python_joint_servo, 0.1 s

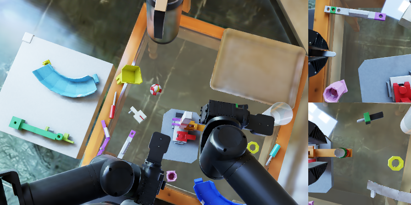R joints -22 -19 64 -82 -133 -44 -65, 332 -103 105, 1 0 -100, -99 -15 -1, 34. L joints 1 16 -54 -85 79 35 67, 136 30 51, 1 4 -100, -2 -100 -4, 13. Camera 172 16 1086, 18 6 -98, 31 -95 0
right.servo_j([-0.388, -0.327, 1.113, -1.423, -2.320, -0.761, -1.127])
right.gripper.move(0.034)
left.servo_j([0.025, 0.278, -0.935, -1.484, 1.372, 0.605, 1.169])
left.gripper.move(0.013)

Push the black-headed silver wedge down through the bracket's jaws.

left.servo_j([0.070, 0.382, -0.855, -1.655, 1.449, 0.587, 1.120])
left.gripper.move(0.000)
